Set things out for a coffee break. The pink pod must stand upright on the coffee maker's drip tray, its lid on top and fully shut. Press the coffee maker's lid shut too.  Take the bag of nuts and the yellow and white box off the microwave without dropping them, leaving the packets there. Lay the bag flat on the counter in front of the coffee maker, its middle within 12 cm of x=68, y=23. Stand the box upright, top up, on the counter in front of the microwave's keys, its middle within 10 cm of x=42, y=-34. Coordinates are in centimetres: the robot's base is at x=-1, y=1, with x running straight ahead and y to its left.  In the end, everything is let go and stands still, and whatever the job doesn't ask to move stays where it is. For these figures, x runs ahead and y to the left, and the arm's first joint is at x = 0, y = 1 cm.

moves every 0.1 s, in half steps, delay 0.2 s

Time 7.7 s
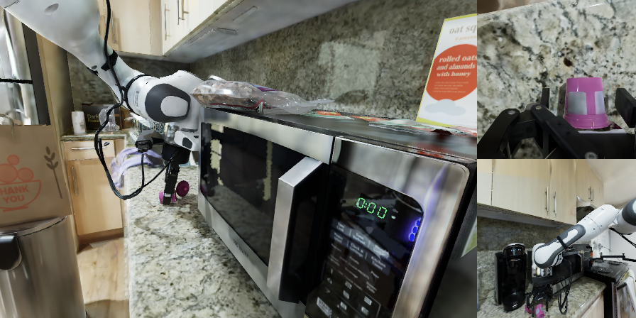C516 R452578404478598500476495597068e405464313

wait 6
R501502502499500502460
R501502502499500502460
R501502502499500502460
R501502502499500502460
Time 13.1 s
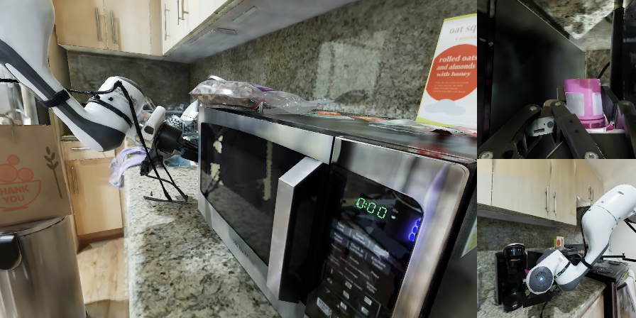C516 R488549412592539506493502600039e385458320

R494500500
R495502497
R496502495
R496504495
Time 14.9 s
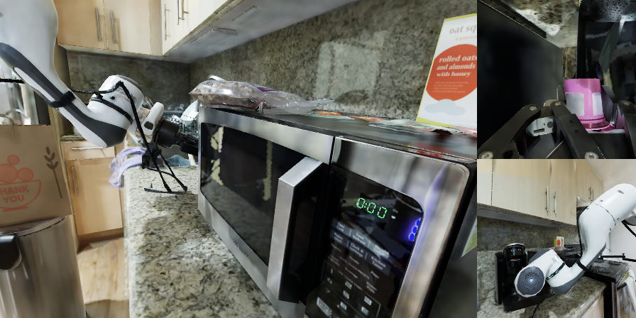C516 R483546428591539511489499599039e385464325

R510538582496506501490
R508568560496506499490
R507596533496506499490
R507610517496506501490
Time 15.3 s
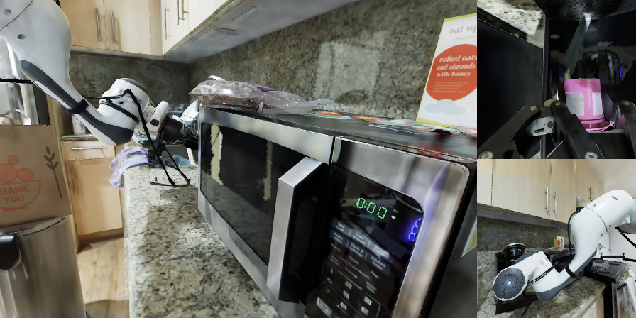C516 R483548437591539511489498599039e386470331

R506592509498506501490
R506574509
R509558510
R509544512
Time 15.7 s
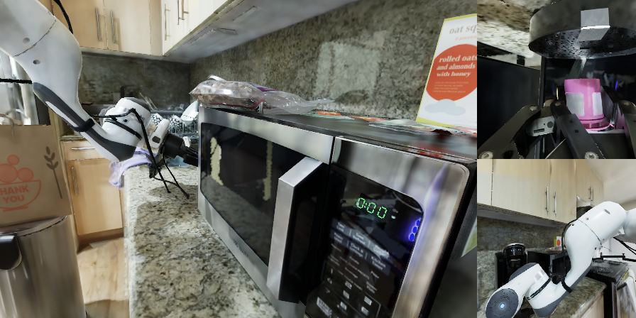C516 R482562437591541509490500599039e387477335

R509536512
R510524514
R510516514
R510510514
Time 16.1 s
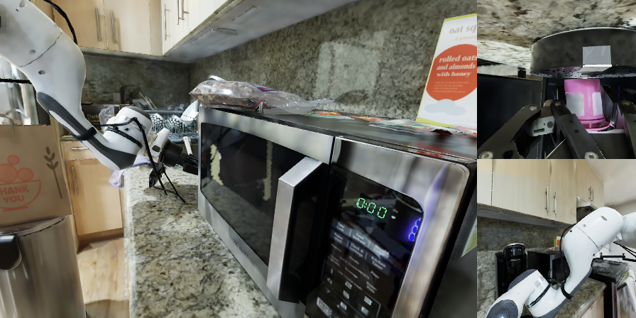C516 R482568437591541509490500599039e388479337

R509508512
R509508510501504496531
R508508508499504496531
R506508507499502498531
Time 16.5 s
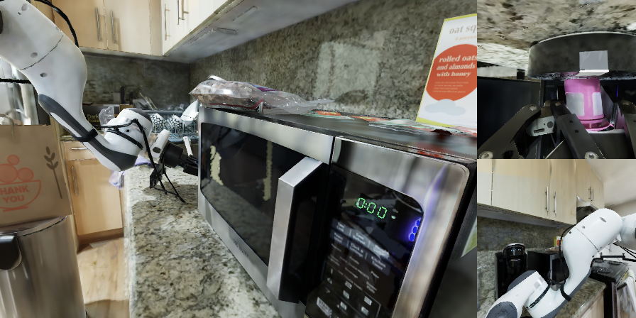C516 R483568438591540509490500600043e388481338

R503504503499502498524
R501502502500502500515
R499498498500500500506
R498498499
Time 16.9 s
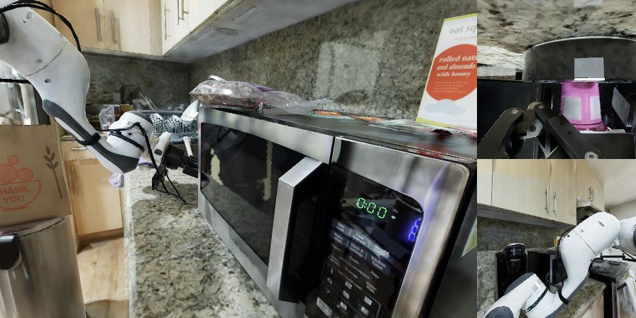C516 R484569439592539508491500600071e388483339

R497498497
R497498497
R497498497
R497498497
R499498496
R499498496
R499472496
R499446496
R498422494
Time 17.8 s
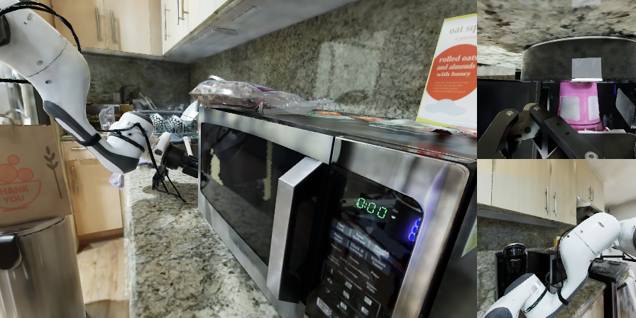C516 R484568440592538508491500600070e388482338

R498410492
R496436486
R493468481495502505500
R492496479495502505500
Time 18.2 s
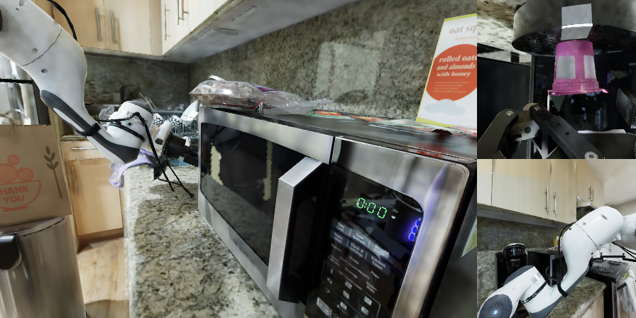C516 R485556442593537510490498599070e387479337

R492510479493504506500
R495512483495504505500
R496508485495502505500
R497504488
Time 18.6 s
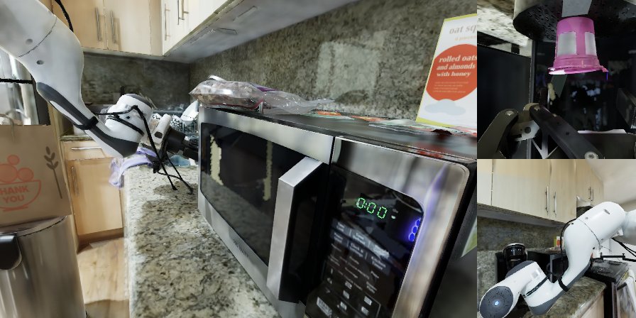C516 R484555441592537509491499600070e387477336

R497500490
R498498494
hold
hold
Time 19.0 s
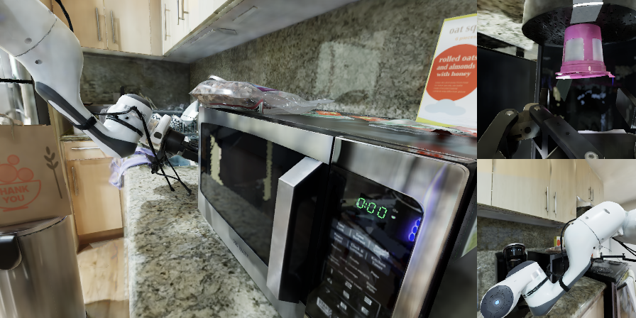C516 R484556439592539508491500600070e387476335

hold
hold
hold
hold
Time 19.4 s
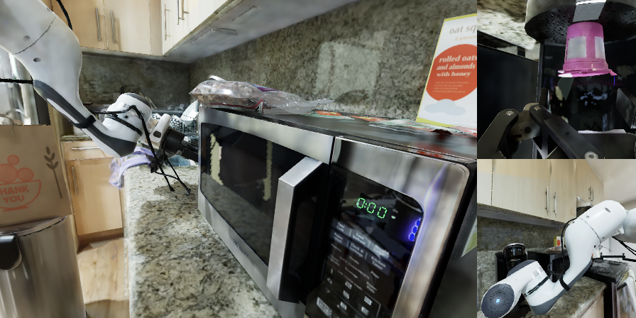C516 R484556438592540507492501600070e387475334

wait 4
R504500482
R507500465
R508500452
R508500452
R507500457
R503502464
R501502475
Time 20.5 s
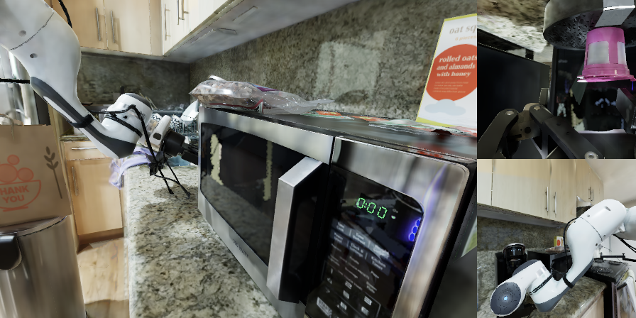C516 R485557432591541507492502600070e387473333

R500504485
R500506494
R501506498
R502508499
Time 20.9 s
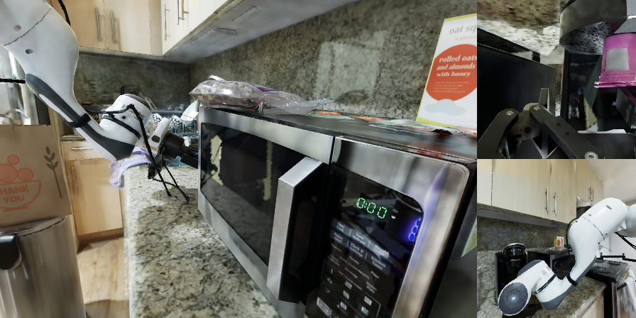C516 R485559429591541506492502600070e387471332

R502512501
R502514501
R502512501
R502512501
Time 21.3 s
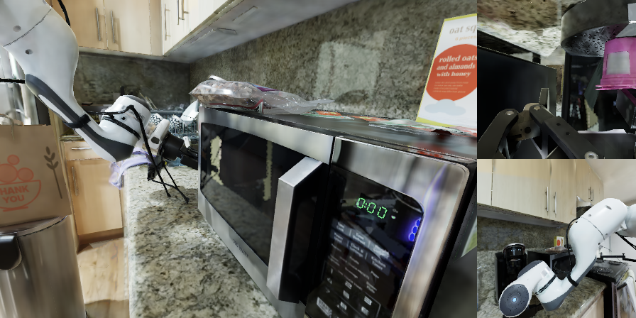C516 R485559429591541507492501600070e387471331

R502512501
R502512501
R502512501
R502512501
R502512501
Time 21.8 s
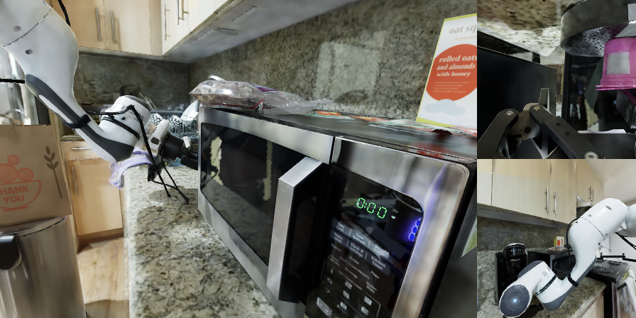C516 R485559429591540507492501600070e387471332

R500512500
R500512500
R500512500
R500512500
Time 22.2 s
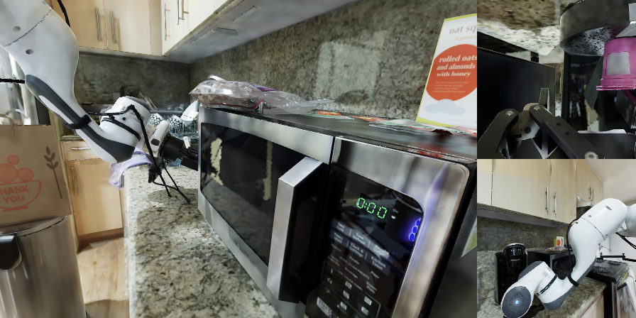C516 R485559429592539508491500600070e387471332

R500512500
R500512500
R500516500
R500522500
R498522501
R498522501
R498522501
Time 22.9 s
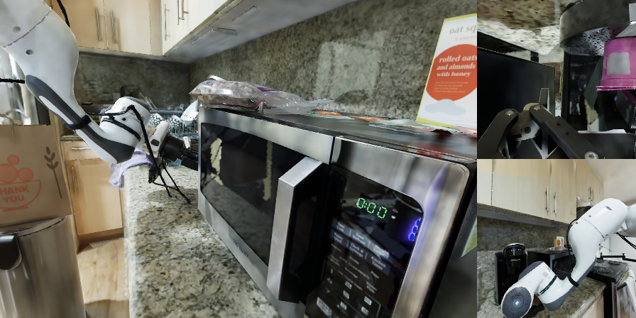C516 R485559429592538509491499600070e387471332

R498522501
R498520501
R498520501
R498520501
R498520501
R498520501
R498520501
R498520501
R498520501
R498520501
R484488500
R471454500
R440418502496492507494
R411386501495486514494
R398354497495480518489
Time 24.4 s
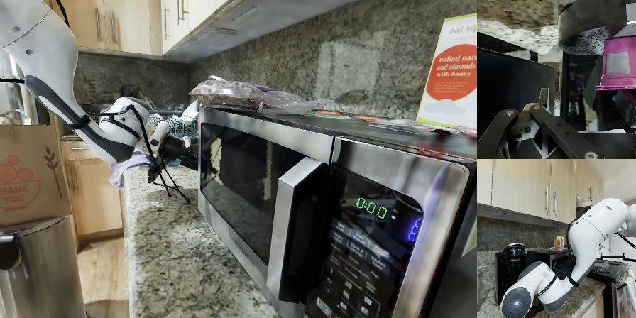C516 R482557431591539511489500599066e385468329

R422374488496486516494
R424368481494484516495
R443364480493484519495
R452348484491480521494
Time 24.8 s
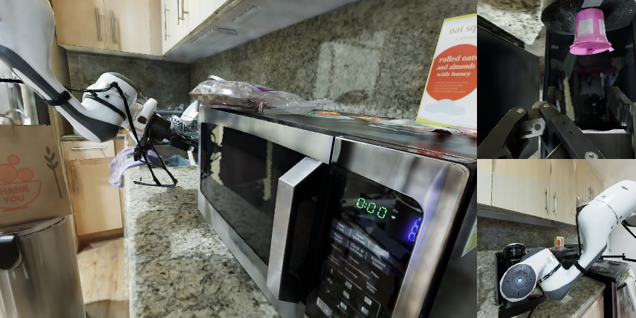C516 R472543433588545517481499598058e382460322

R474326486491480521492
R490316486491480521500
R499316488491482519493
R502318493491482519500
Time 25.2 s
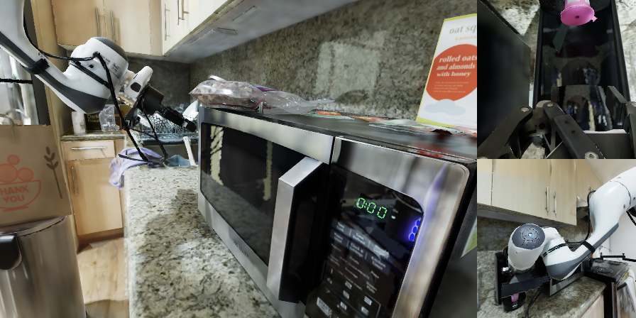C516 R467523433581555523472500596048e380451312

R504318501493480519491
R506320507493480519495
R525334516492482517492
R544348523490484515495
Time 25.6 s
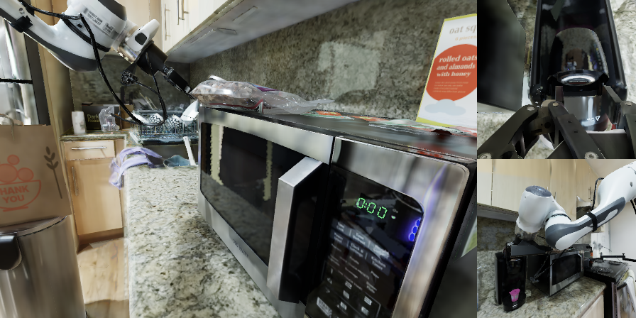C516 R469496432571564529463499593038e380447304

R563388535489490513493
R577426547491492511500
R577458554494496508500
R569496554494496508500
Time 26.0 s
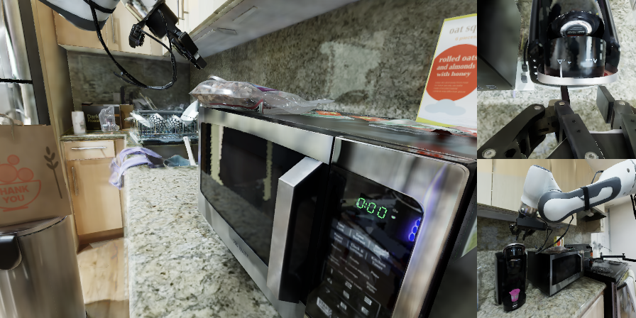C516 R475480433567568530459499591031e383449306

R559520548496496507500
R535534536497496505500
R516538522
R495532512
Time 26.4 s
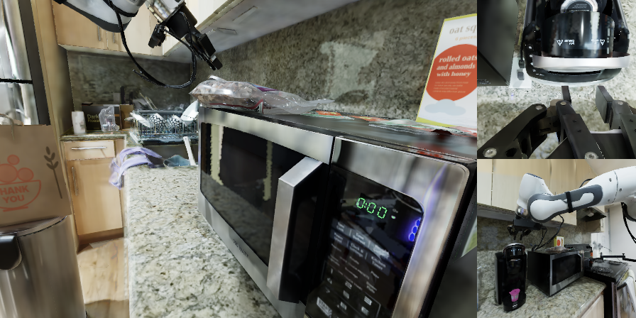C516 R485485438565570529459501591031e388455313

R480528501
R470528489
R462534481
R456538475
